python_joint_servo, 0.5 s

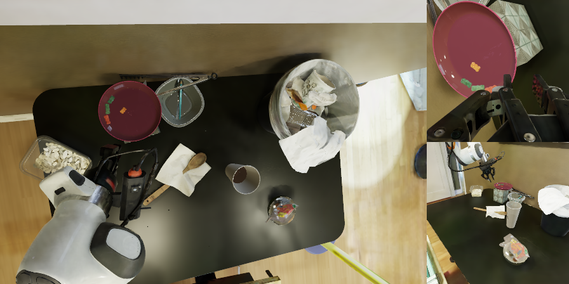R joints 37 35 -16 -101 -23 156 -31, 706 266 212, 46 -12 -88, -85 22 -47, 30. Camera 760 121 840, -6 -20 -98, -5 -98 21
arm.servo_j([0.648, 0.610, -0.276, -1.763, -0.393, 2.717, -0.545])
arm.gripper.move(0.030)

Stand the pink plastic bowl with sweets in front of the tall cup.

arm.servo_j([0.587, 0.793, -0.253, -1.626, -0.348, 2.778, -0.588])
